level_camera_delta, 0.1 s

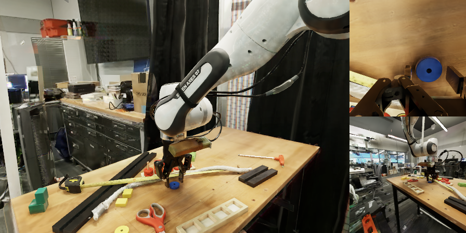R -15 390 663, 0 100 0, -84 0 -54, 50. Camera 407, -1 22 97, 100 3 0

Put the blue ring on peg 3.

R501502498500500500499
